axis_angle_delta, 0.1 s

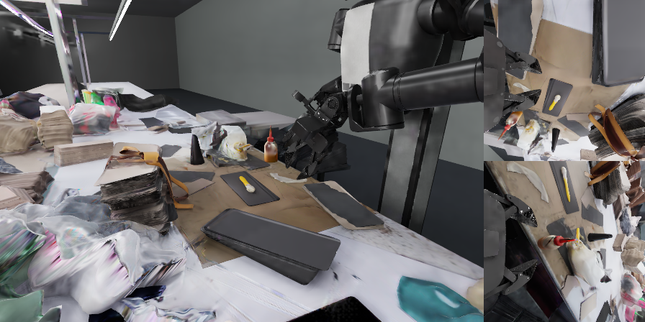R 172 -341 74, 63 -24 -74, -35 -94 1, 85. L 339 72 113, 23 -47 -85, 37 -76 53, 42. Camera 724 773 411, -29 -90 -32, -95 31 0

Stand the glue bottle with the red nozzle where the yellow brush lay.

right position: -1.6 0.7 0.8; rotation: 0.63 0.77 -0.10 0.4; gripper: 8.5
left position: 0.0 0.0 0.0; rotation: -0.81 0.21 -0.54 0.1; gripper: 4.2
